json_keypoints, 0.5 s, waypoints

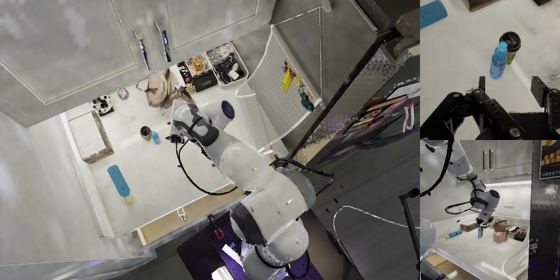R 582 56 142, 42 52 -74, 79 -62 1, 60. Camera 92 186 1379, 28 -19 -94, -56 -83 0
{"arm": {"points": [530.8, -6.8, 230.7, 550.4, 80.8, 141.6, 613.2, 31.4, 142.7]}}

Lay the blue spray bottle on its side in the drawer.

{"arm": {"points": [534.9, -1.9, 227.4, 552.3, 85.8, 138.0, 615.5, 37.3, 138.2]}}
